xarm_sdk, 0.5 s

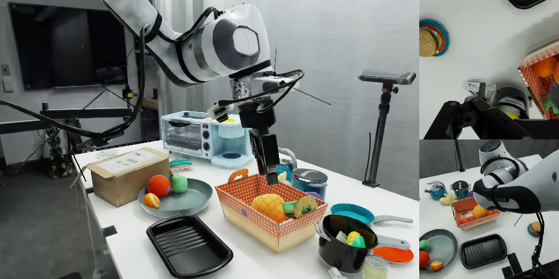R 534 -25 217, 4 -20 -98, 56 82 -14, 77. Camera 104 -407 457, 57 78 -26, 80 -60 -3
arm.set_servo_cartesian([534.3, -24.7, 216.6, -171.7, 8.1, 147.1])
arm.set_gripper_position(741)

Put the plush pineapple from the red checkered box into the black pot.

arm.set_servo_cartesian([656.1, 36.4, 176.2, -179.6, 19.7, 114.9])
arm.set_gripper_position(745)
